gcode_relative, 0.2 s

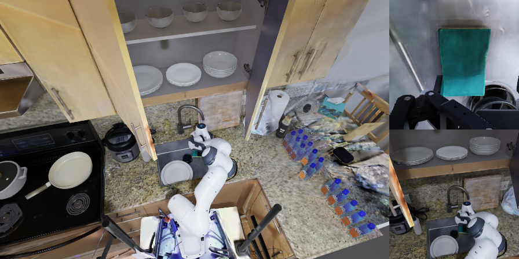R 647 -176 66, 1 4 -100, -97 23 0, 89. Camera -342 21 1596, 63 -10 -77, -16 -99 0

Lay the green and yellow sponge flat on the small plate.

G91 G1 X4.7 Y0.2 Z-8.2 A-0.4 B0.3 C-0.1 S88.6
